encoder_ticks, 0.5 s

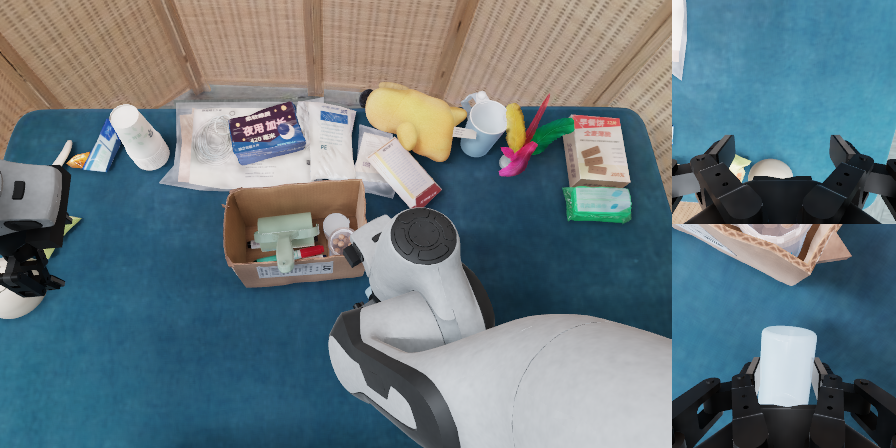R joints 5 -6 23 -165 7 158 -58, 317 -97 91, -1 0 -100, 56 -83 0, 44. L joints 7 -31 14 -156 9 125 51, 335 378 256, 0 0 -100, -99 -13 0, 85. Camera 151 -7 872, 36 0 -93, 3 -100 1
2106,1977,2304,175,2129,3851,1387,44,2125,1693,2210,276,2153,3467,2629,85

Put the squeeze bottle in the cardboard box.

2189,1754,2248,246,2147,3575,1128,4,2125,1693,2210,276,2153,3467,2629,85
